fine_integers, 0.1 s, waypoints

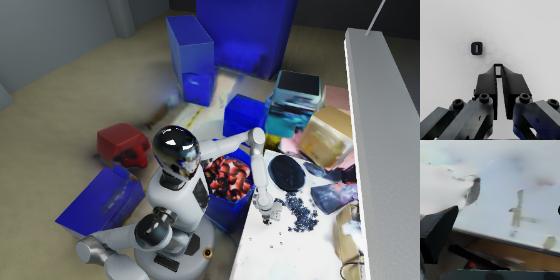R 300 -337 179, 80 21 -57, 24 -97 -1, 98. L 447 211 37, 25 4 -97, 16 -99 0, 9. Camera 309 -410 1347, -26 64 -72, 93 38 0
30010,-33679,17860,-26572,-3141,-13944,9840,44683,21059,3670,-30911,-2443,-3951,886

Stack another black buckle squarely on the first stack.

30010,-33679,17860,-26572,-3141,-13944,9840,45360,23349,3819,-31043,-1486,-3985,388
